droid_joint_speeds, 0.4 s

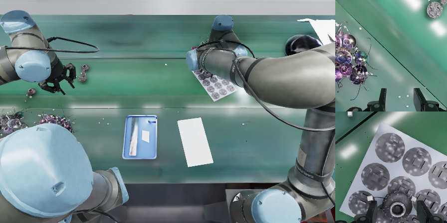R joints -70 -123 -95 -52 91 55, 648 -219 26, 0 0 -100, -58 -82 0, 56. L joints -64 -86 -115 -70 90 -19, 445 388 190, 0 0 -100, 71 -71 0, 38. Camera -2 2 872, 45 -1 -89, -1 -100 1

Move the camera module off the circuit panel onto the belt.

[0.00, -0.01, -0.01, 0.02, 0.00, 0.00, 0.37, 0.00, 0.00, 0.00, 0.00, 0.00, 0.00, 0.56]
